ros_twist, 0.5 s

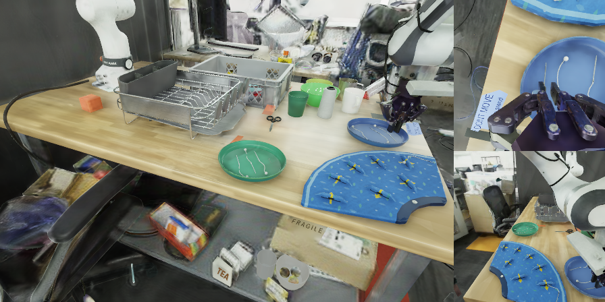R 600 -300 35, -2 1 -100, 49 87 0, 16. Camera 179 524 414, 75 -38 -54, -44 -90 2

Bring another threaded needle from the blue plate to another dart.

twist: {linear: {x: 0.000, y: 0.000, z: -0.016}, angular: {x: 0.00, y: 0.00, z: 0.00}}
gripper: {position: 0.016}
